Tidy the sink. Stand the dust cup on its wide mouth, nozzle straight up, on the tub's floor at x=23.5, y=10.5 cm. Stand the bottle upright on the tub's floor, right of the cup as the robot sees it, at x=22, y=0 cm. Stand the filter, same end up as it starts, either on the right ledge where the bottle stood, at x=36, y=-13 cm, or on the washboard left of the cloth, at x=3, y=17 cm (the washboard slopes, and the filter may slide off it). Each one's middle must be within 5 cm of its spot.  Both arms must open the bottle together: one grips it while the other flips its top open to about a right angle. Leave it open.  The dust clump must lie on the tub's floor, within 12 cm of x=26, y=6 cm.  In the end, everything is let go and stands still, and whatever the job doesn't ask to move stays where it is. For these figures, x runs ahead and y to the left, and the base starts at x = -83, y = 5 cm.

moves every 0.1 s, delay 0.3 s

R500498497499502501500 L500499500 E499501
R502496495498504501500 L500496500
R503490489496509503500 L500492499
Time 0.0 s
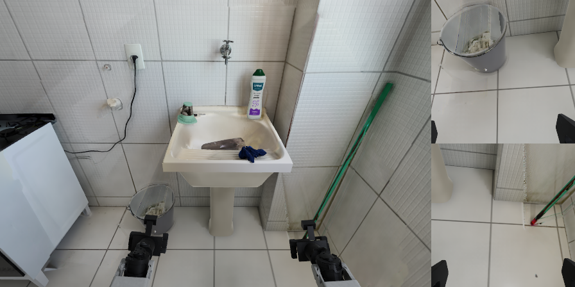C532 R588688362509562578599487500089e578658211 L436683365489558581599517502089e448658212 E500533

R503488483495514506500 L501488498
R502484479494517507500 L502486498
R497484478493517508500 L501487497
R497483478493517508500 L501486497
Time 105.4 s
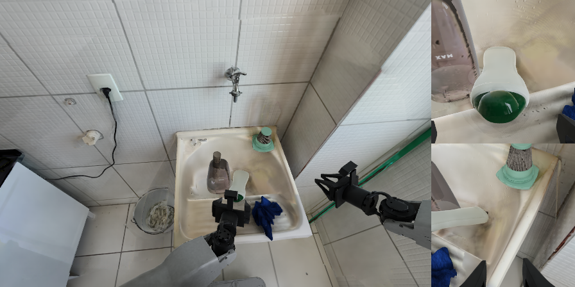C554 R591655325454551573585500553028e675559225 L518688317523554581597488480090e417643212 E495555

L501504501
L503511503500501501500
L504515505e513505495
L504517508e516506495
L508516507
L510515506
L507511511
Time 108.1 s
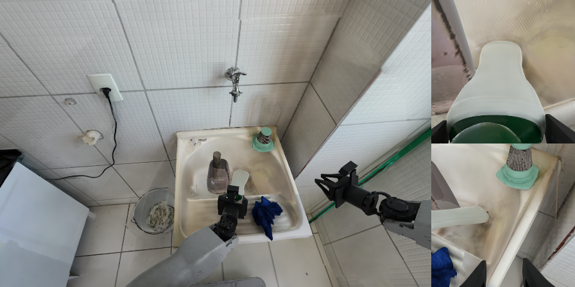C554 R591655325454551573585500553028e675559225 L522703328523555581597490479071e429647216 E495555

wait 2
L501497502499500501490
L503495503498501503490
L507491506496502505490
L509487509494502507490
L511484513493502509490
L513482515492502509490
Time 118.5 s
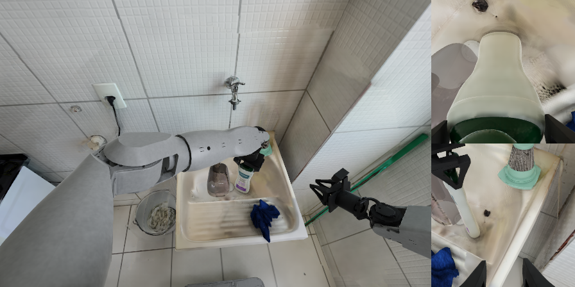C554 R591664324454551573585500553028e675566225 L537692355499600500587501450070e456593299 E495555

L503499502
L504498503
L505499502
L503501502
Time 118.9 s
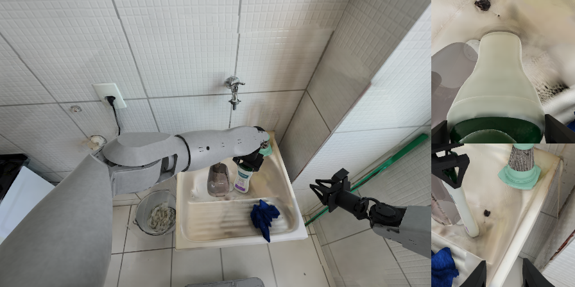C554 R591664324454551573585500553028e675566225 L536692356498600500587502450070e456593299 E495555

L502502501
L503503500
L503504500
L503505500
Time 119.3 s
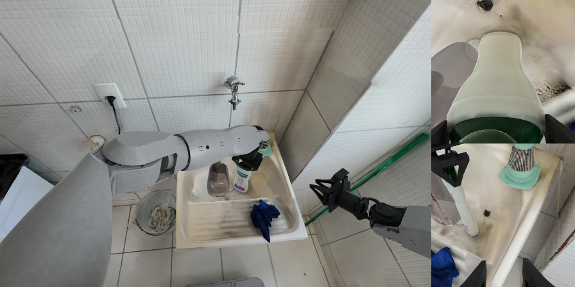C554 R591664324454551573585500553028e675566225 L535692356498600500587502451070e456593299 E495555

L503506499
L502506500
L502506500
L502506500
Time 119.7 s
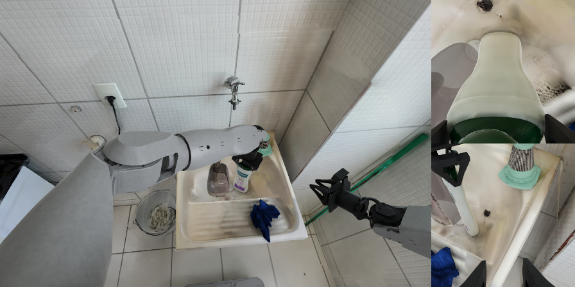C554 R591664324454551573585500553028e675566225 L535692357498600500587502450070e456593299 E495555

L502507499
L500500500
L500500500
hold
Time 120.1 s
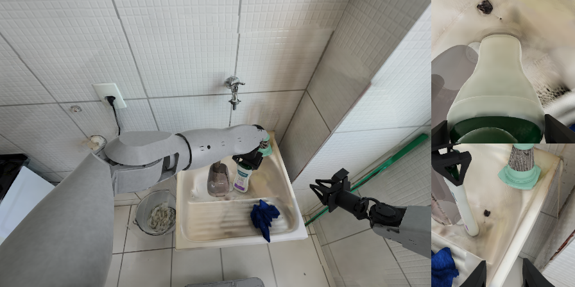C554 R591664324454551573585500553028e675566225 L536692358498600500587501451070e457593299 E495555

L501502499
L502502499
L501502499
L501502499500500500522
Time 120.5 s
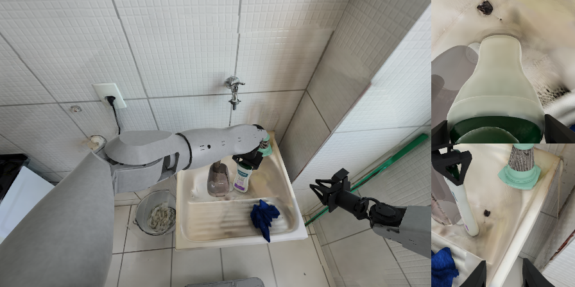C554 R591664324454551573585500553028e675566225 L536691358499600500587501451070e457592300 E495555

L500502499500500500522
L500502499500500500520
L501502499
L501502500
hold
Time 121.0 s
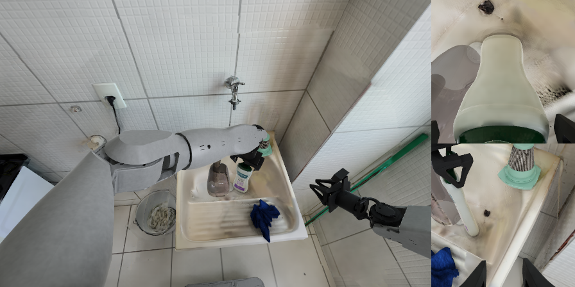C554 R591664324454551573585500553028e675566225 L535692358498600500587502451088e457592300 E495555

hold
L501501499
hold
hold
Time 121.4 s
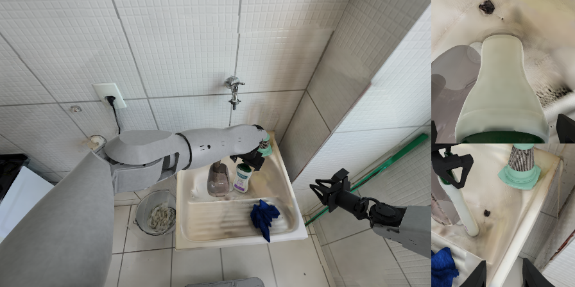C554 R591664324454551573585500553028e675566225 L535692358498600500587502451090e457592300 E495555

hold
hold
L500499500
L500497501501500499500
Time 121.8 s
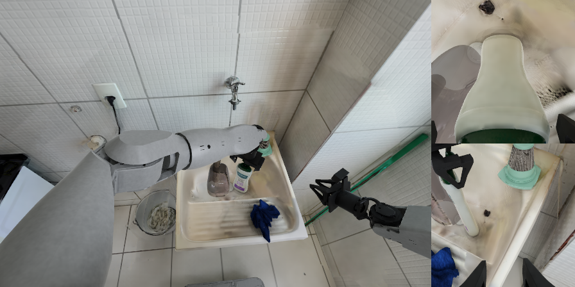C554 R591664324454551573585500553028e675566225 L535692358498600500587502451090e457592300 E495555

L500493501504500498500
L499488501505500497500e480513492
L495482502506500496500e473513491
L491484500506499496500
L487484497507500497500
L495472499508501495500
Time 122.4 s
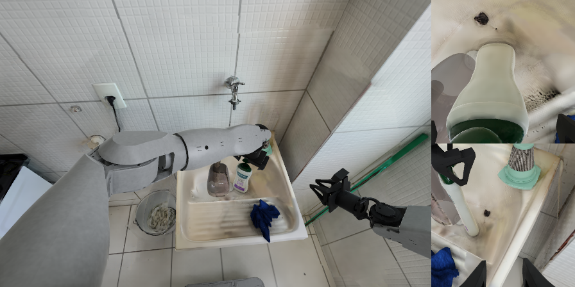C554 R591664324454551573585500553028e675566225 L540686358503600507586501450090e453593299 E495555

L492467493510501494500
L485467490511501493500
L475479481509502494500
L469488477508502495500
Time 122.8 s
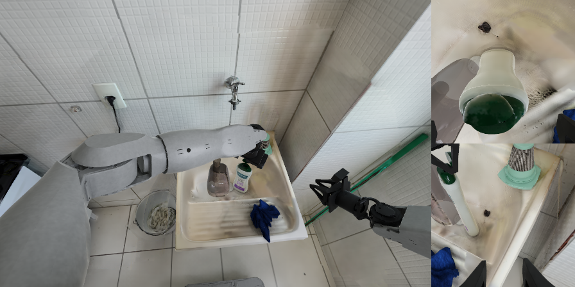C554 R591664324454551573585500553028e675566225 L537678356509598517586501449090e441592297 E495555

L470493473507502495500
L472494471507502494500e452512470
L474494470507502494500e454516466
L472497467506502494500
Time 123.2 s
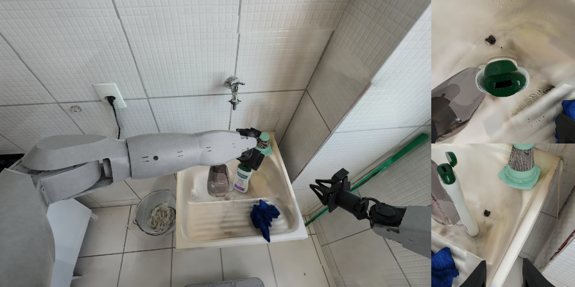C554 R591664324454551573585500553028e675566225 L530667350517594531585501447090e424590293 E495555

L478501476503501496500
L479497480504501496500e471511471
L477493480507502495500e467514464
L478493468507503494500
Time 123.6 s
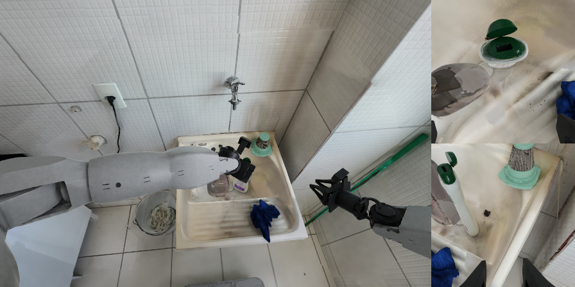C554 R591664324454551573585500553028e675566225 L522664340526589538583500444090e409593283 E495555

L477506471502501497500
L479502481503500498500e478508470
L484495487505501497500e480509470
L488495482504502496500
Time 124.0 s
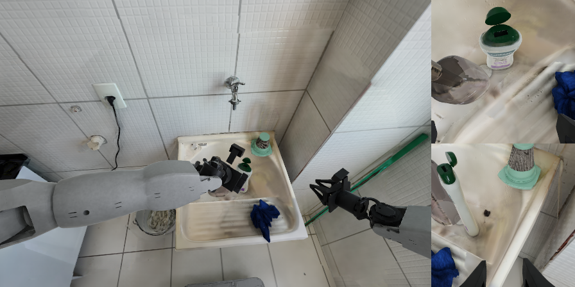C554 R591664324454551573585500553028e675566225 L514661330534583545581499441090e396595270 E495555

L489504478500502497500
L487502487501500499500
L489499493502500499500e490506482
L492498495e493508483
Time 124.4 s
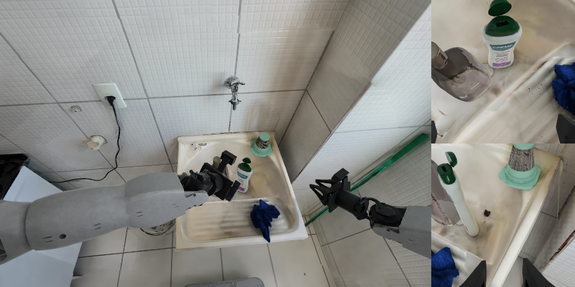C554 R591664324454551573585500553028e675566225 L510659324538578549580499440090e389597261 E495555

L494503490501500499500
L494506487
L494502491501501499500
L494499495
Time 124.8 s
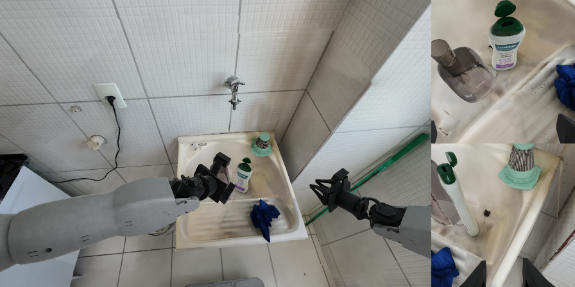C554 R591664324454551573585500553028e675566225 L506656324540575553580500440090e385597256 E495555

L494500498
L497502498
hold
hold
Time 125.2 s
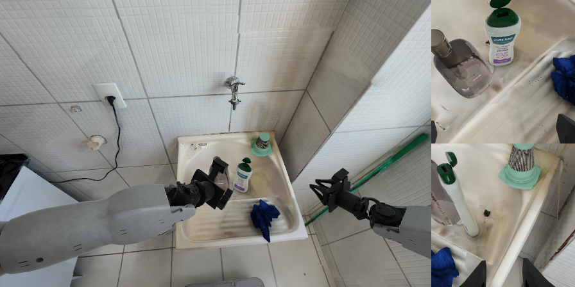C554 R591664324454551573585500553028e675566225 L505658320541575553579500439090e383597252 E495555

hold
hold
hold
hold
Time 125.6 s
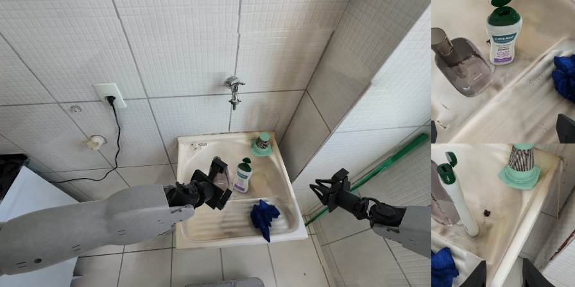C554 R591664324454551573585500553028e675566225 L504658320541575553579500439090e383597252 E495555

hold
hold
hold
hold
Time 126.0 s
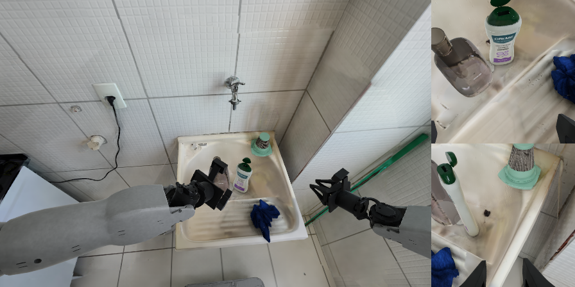C554 R591664324454551573585500553028e675566225 L504658320541575553579500439090e383597252 E495555

hold
hold
hold
hold
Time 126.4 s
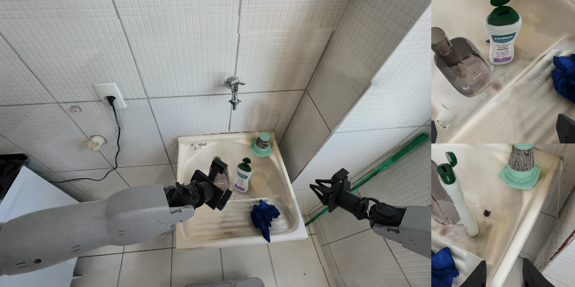C554 R591664324454551573585500553028e675566225 L504658320541575552579500439090e383597252 E495555

done
